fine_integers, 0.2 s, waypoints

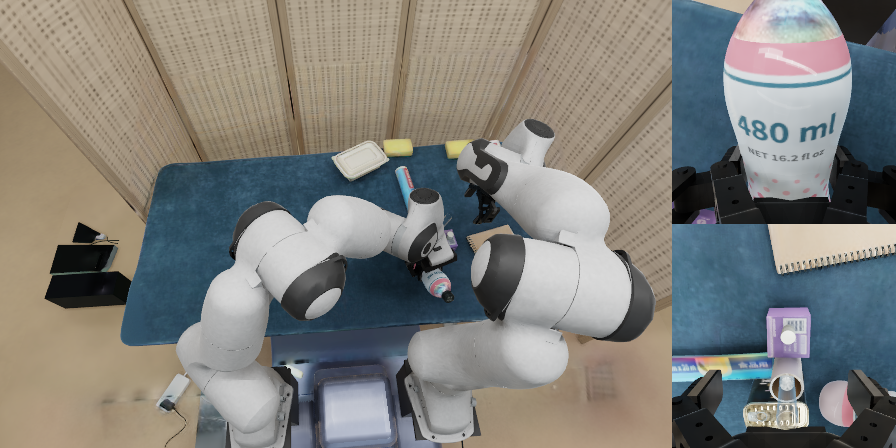R 428 -397 221, 2 16 -99, -100 -4 -2, 85. L 288 -266 95, -21 -17 -96, -28 95 -11, 51. Camera -143 17 1159, 51 -1 -86, -7 -100 -3
42784,-39672,22109,-21695,20865,1486,8500,28788,-26643,9531,3917,-28716,2115,5114

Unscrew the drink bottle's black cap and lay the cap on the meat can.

40983,-37180,25755,-21660,21449,1501,8480,27757,-24256,11795,4141,-27009,2835,1092
